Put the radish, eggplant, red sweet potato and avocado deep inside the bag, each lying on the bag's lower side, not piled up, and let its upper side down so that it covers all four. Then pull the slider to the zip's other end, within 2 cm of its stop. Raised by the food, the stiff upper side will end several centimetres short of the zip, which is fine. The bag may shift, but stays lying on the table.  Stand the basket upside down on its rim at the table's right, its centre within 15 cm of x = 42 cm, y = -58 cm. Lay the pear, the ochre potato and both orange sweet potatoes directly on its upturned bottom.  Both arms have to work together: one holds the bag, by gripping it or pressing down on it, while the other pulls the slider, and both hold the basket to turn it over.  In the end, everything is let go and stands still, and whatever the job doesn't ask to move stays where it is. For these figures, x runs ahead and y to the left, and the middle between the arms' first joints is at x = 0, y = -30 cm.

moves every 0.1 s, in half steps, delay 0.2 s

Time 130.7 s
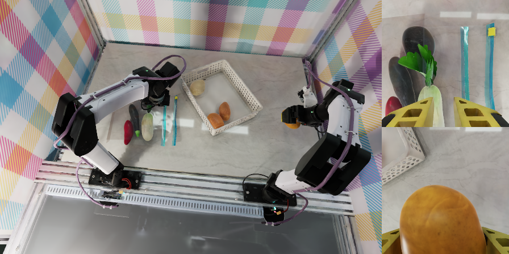C562 R604682350479591535596525492064 L469684378484589542598518500018

R557588442502554482490 L494480501503502494500
R546590481504532482490 L494480501503502494500
R545580510506518479490 L494480501503502494500
R549552529510512477490 L494480501503502494500
R548540536510508479490 L496480500503502494500
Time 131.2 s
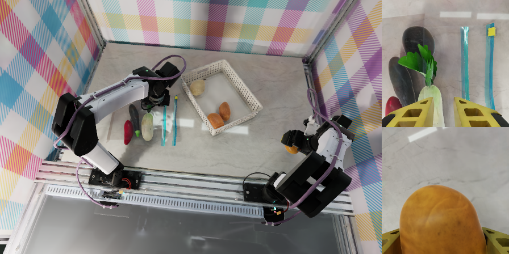C562 R607702336489593535589525462064 L469684378484589542598518500018

R541524534508506479490 L498484500504502496500
R537516529506506481490 L500492500
R532506523506506481490 L502496500
R530504515504506483490
R527500511503504486490
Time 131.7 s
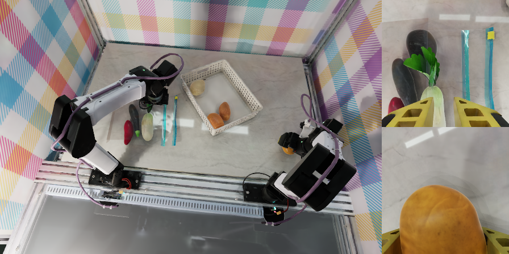C562 R609710340493592538589523461064 L468682379485588544599517500018

R527496507501504486490
R527494505501504486490
R525494506501504486490
R525494506501504488490
R522494504501504488490
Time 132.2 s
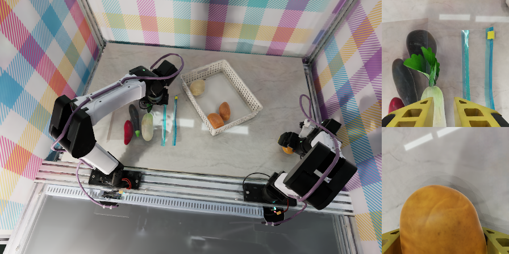C562 R609710341494592539589522461064 L468682379485588544599517500018

R522494504501504488490
R522494504501504488490
R522494504501504488490
R522494502501504488490
R522494502499504488490
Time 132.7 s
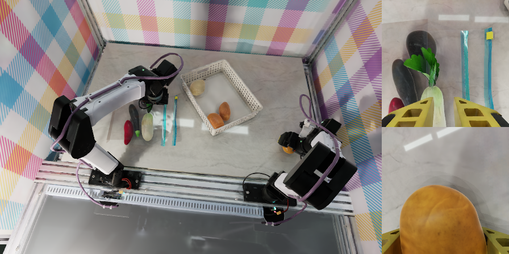C562 R610710341494592539589522461064 L468682379486588544599516499018

R520494502499504490490
R518494502499504490490
R516494502501502492490
R516494502501502492490
R516494502501502492490
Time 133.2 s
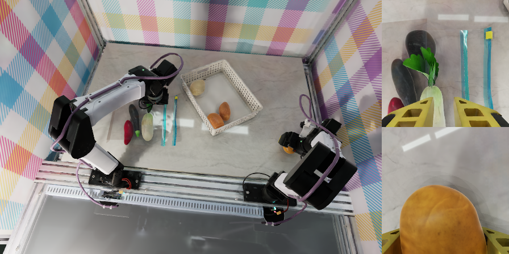C562 R610710341496592539589521460064 L468682379486589544599516499018

R516494502501502492490
R517492504501502492490
R516494502501502492490
R514494503501502492490
R514494503501502492490
R512494503501502492490
R512494503501502494490
R512494501499502494490
R510494501499502494490
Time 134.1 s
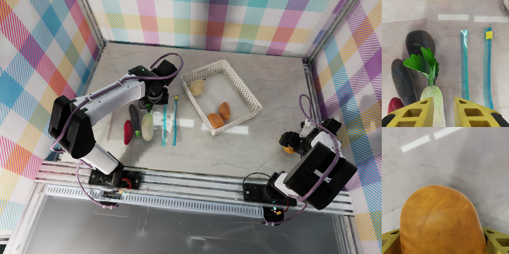C562 R611710341497592539590520460064 L468682379486589544599516499018

R510494501499502494520
R510494501501502494520
R510494501501502494517
R510494503501502494500
R510494501
R510494501
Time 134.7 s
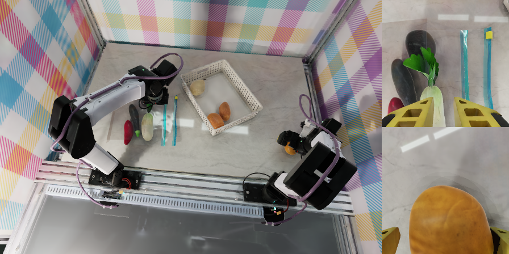C562 R611710341497592539590520460082 L468682379486589544599516499018

R512482497
R513470493
R514446483
R514422475
R500396478500496496500
R480384482496492498500
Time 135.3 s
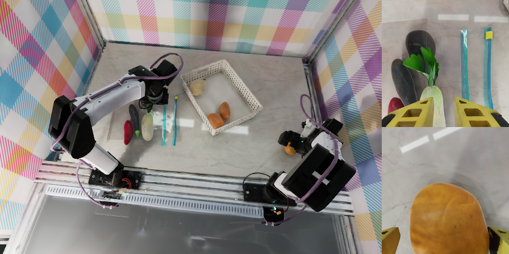C562 R612707339498592539589519458082 L468682379486589544599516499018

R437396514490484501500
R400414544484480504500
R380432566480480504500
R390438571478490504500
R403452578476498500500
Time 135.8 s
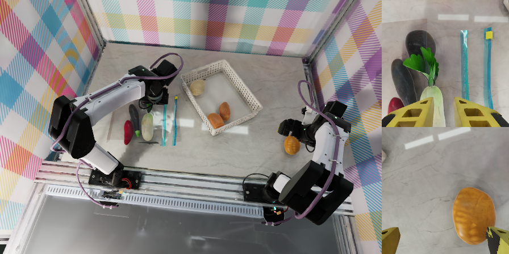C562 R598688348492592537595518475082 L468682379486589544599516499018

R408462585478500498500
R402474586480498496500
R400484584483498496500
R393496575485496493500
R388506569485494493500
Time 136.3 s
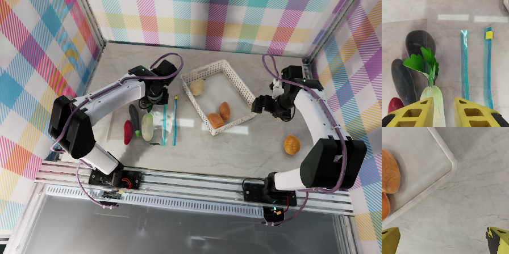C562 R574683368485596524597518486082 L468682379486589544599516499018

R403514556487496491500
R418520546491498491500
R447520531493502493500
R462518528495502492500
R480510526499502494500
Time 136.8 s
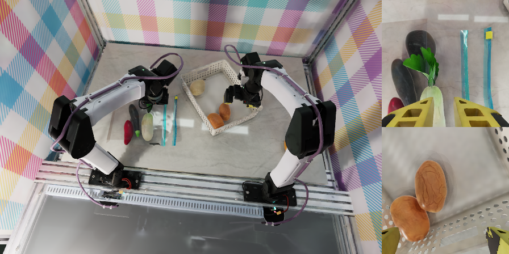C562 R551689378485598513598516493082 L468682379486589544599516499018

R486506525501502494500
R492502521503502494500
R496498520503502494500
R500494518505502493500
R502490518506502495500
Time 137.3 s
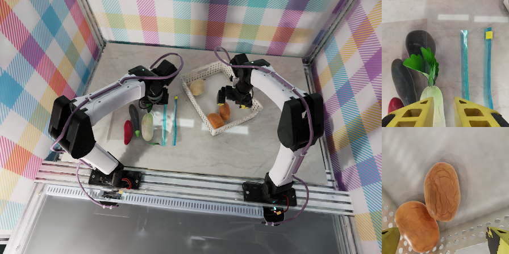C562 R547693380486599509599515493082 L468682379486589544599516499018

R504488518506502495500
R502488518506502495500
R502488518506502495500
R502488518506502495500
R504488518506500495500
R504490516506500495500
R503492512504500496500
R505494508
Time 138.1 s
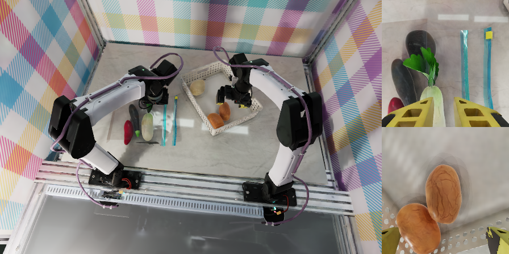C562 R547693381486598510599515493082 L468682379486589544599516499018

R505494508
R505494508
R505494508
R505494508
R505494508
R505494508
R503496506
R502498504
hold
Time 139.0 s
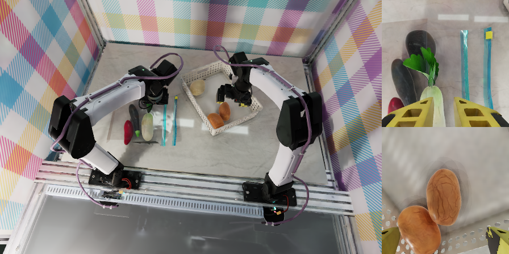C562 R547692382487598512599514493082 L468682379486589544599516499018

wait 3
R496520498
R492540499500500498500
R490558497498502496500
R489574495
R494560497
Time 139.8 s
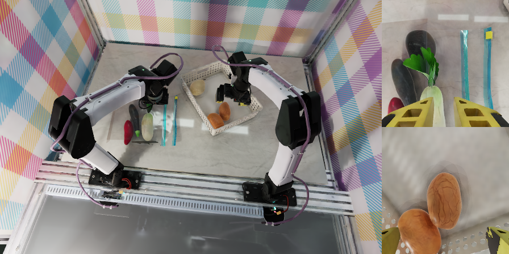C562 R546694383488599512599513494082 L468682379486589544599516499018

R496554502
R498546504
R498548502
R500542498
R500538498
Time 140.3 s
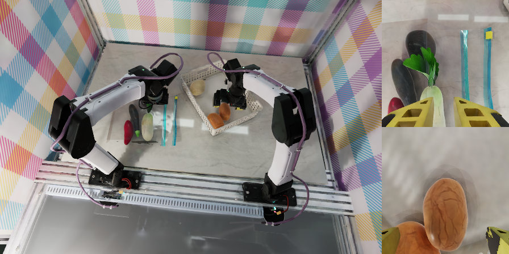C562 R545703383489599511599512493082 L468682379486589544599516499018

R500534496
R499536494
R501536494
R501536494
R501536494
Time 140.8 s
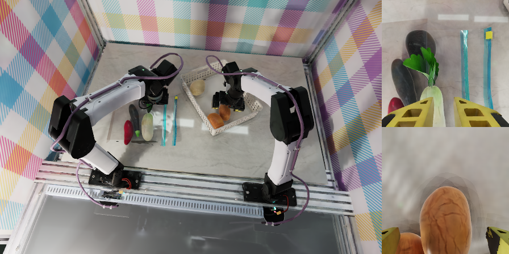C562 R544707384489599512599512493082 L468682379486589544599516499018

R503532492
R503528490
R503522490
R503520490
R505520487
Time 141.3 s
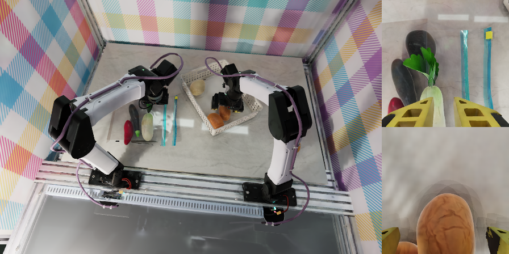C562 R543709385489599512599512493082 L468682379486589544599516499018

R505520487
R505518485
R505518485
R505518485
R505518485
R505518487
R503514490
R502506496
R502506498
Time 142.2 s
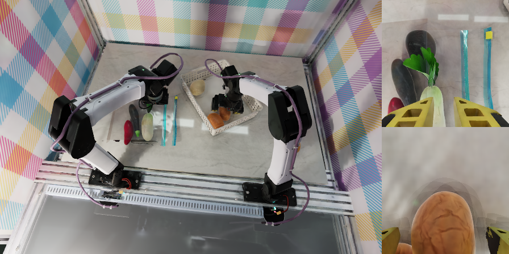C562 R544711383489599511599512492082 L468682379486589544599516499018

R502506498
R502506498
R502506498
R502504496
R502504496
R502504498
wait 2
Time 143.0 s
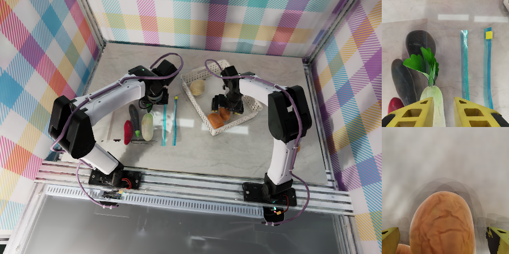C562 R544711383489599511599512492082 L468682379486589544599516499018

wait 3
R502504498
R502502498500500500460
R500502498500500500460
R500500500500500500460
R500500500500500500460
R500498500500500500460
R500500500500500500460
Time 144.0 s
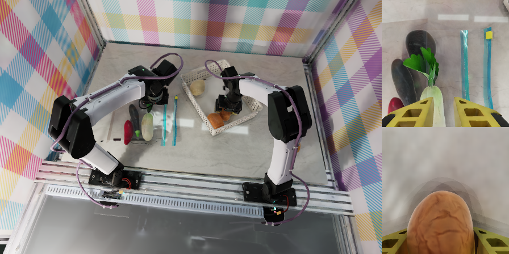C562 R544712383489599511599511492051 L468682379486589544599516499018

R500498500500500500460
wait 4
R502482500
R502466498
R506434495
R508402495
R529368491502502500490
R551344487504504500490
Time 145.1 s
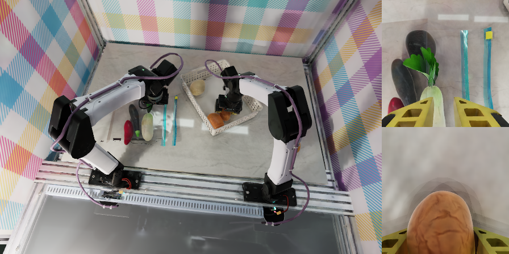C562 R544710383490599509599511492050 L468682379486589544599516499018

R584342480504506500490
R614356475502508496490
R631380463499508494490
R632398457497506492490
R634414453497506492490
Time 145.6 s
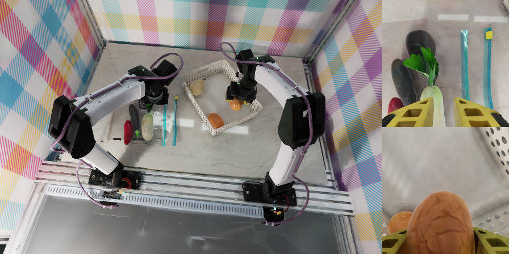C562 R558688383492599512598510484050 L468682379486589544599516499018

R636424457499504492490
R640444456501504492490
R640458456503504492490
R635484459503502492490
R627510458501502492490
